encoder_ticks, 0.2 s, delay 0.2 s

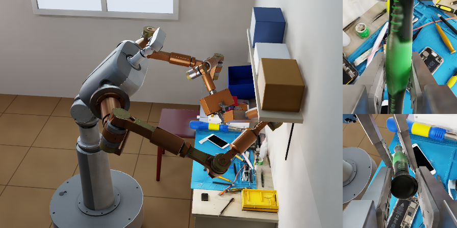R joints 26 62 40 -69 107 93 -52, 729 -42 240, -42 62 -66, 90 39 -21, 15. L joints -35 70 -12 -113 -46 80 -59, 706 -12 206, 45 -51 -74, -75 -66 0, 12. Base. Camera 606 -1596 1325, -9 82 -56, 99 10 0
2339,2751,2500,1261,3265,3107,1459,15,1649,2848,1912,766,1527,2958,1374,12,0,0,2048

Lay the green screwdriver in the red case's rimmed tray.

2339,2751,2500,1261,3264,3103,1459,30,1649,2849,1912,766,1528,2958,1363,6,0,0,2048
